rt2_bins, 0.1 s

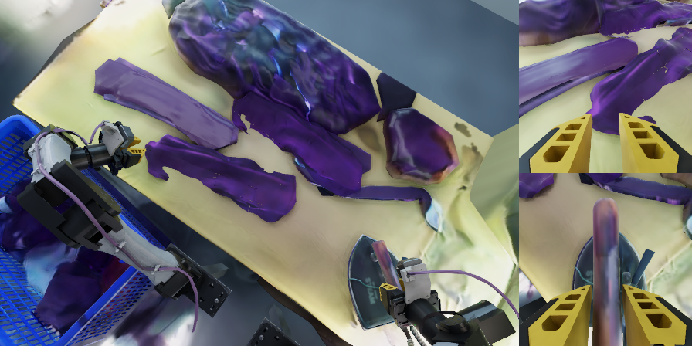R 285 -239 129, 30 39 -87, 76 -65 -3, 30. L 194 484 82, 76 -31 -57, -37 -93 1, 26. Camera 150 46 888, 21 15 -96, 59 -81 0

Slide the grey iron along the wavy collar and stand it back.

0 128 128 125 128 128 128 254 128 128 128 128 128 128 183
